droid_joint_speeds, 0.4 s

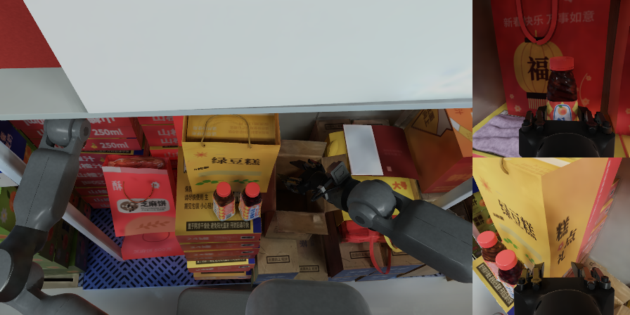R joints 80 31 -112 124 112 -26 8, 491 -80 66, 52 51 -68, 72 -69 3, 52. L joints -8 -27 30 -75 -81 21 -28, 765 550 148, 93 30 -22, 31 -95 -1, 54. Camera 33 57 1077, 43 0 -90, 4 -100 2

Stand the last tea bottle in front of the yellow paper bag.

[0.00, 0.00, 0.00, 0.00, 0.00, 0.00, 0.00, 0.42, -0.08, 0.00, -0.02, 0.00, -0.01, 0.09, -0.01, 0.85]
